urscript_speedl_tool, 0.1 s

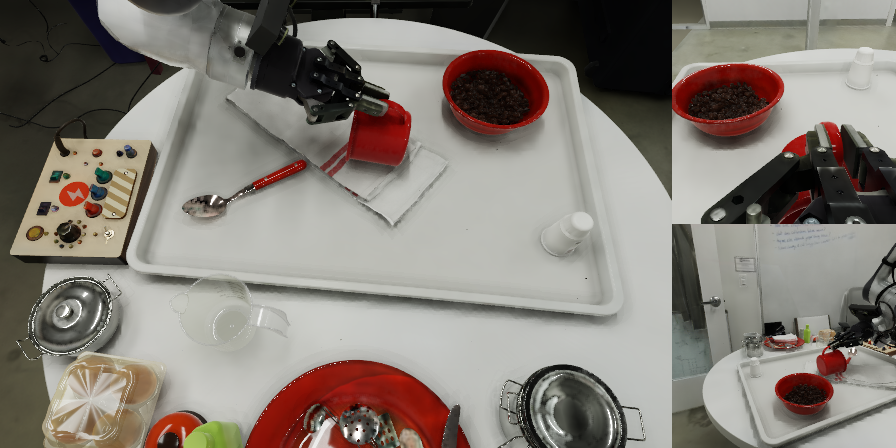R 54 435 403, 94 31 -15, -16 0 -99, 12. Camera 557, 0 89 45, 100 0 0

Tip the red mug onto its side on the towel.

speedl(in_tool([-0.001, 0.004, 0.001, 0.00, 0.00, 0.00]), a=5)
rq_move(255)
